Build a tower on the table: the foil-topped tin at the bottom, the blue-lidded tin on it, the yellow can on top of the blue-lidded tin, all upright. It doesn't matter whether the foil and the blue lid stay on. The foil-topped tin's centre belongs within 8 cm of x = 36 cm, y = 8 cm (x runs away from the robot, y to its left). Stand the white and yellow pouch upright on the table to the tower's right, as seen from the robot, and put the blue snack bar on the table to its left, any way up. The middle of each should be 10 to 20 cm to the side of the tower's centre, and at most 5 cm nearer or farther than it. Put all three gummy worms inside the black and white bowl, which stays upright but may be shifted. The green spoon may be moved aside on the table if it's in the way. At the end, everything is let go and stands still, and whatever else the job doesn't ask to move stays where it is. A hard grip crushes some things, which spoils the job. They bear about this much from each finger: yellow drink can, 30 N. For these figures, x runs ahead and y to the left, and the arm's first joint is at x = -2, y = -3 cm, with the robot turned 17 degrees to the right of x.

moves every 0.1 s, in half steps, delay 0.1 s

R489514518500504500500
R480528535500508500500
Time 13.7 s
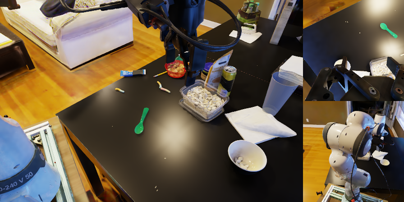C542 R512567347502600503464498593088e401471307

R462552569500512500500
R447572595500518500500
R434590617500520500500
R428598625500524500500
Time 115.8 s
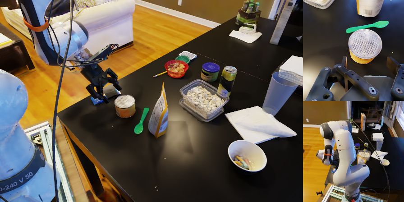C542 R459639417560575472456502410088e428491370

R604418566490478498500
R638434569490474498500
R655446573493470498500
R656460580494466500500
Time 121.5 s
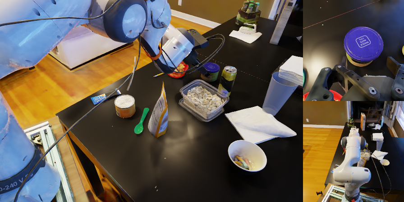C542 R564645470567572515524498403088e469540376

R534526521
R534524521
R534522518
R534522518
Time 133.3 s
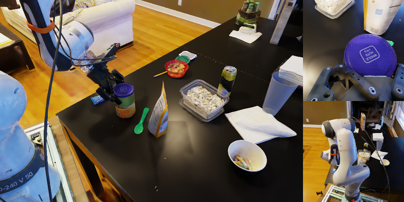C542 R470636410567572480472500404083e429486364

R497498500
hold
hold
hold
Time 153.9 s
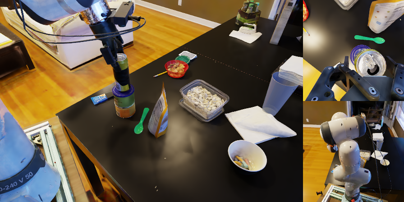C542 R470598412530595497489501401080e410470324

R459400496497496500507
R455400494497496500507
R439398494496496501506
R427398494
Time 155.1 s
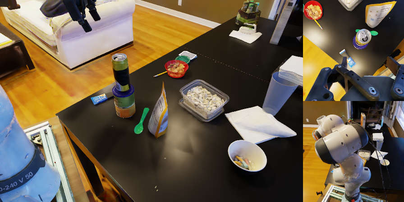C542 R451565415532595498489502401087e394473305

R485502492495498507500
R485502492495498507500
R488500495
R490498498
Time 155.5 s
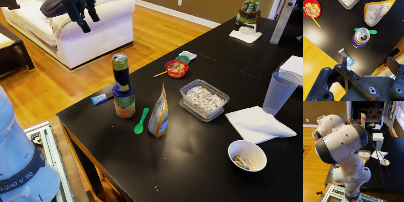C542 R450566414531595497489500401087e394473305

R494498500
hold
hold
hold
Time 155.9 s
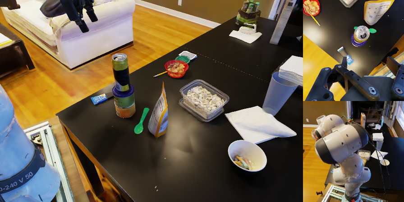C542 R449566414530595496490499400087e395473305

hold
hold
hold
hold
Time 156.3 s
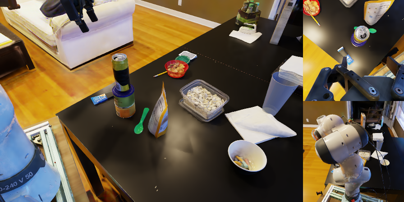C542 R449566414530595496490499400087e395473305

hold
hold
hold
hold
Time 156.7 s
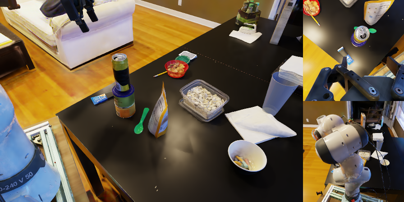C542 R449566414530595496490499400087e395473305

hold
hold
hold
hold
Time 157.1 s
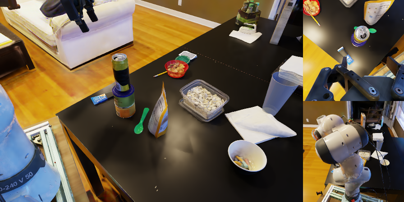C542 R449566414530595496490499400087e395473305

done
